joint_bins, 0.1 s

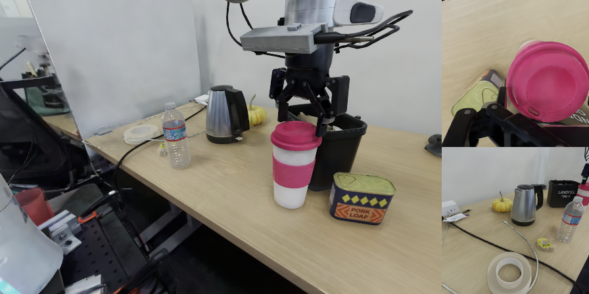R joints -9 6 -14 -129 3 135 -15, 489 -208 181, -1 0 -100, 19 98 0, 89. Camera 121 -400 356, 57 67 -47, 74 -67 -6

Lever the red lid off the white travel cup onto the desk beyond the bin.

128 128 128 128 128 128 128 244
